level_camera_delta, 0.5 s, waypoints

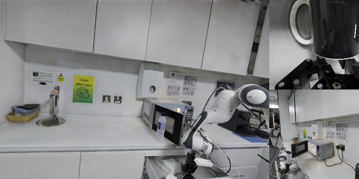R 433 649 837, -21 97 -11, -92 -23 -33, 30. Camera 488, 1 10 99, 99 -12 0

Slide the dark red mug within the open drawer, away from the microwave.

R510494492498502497501
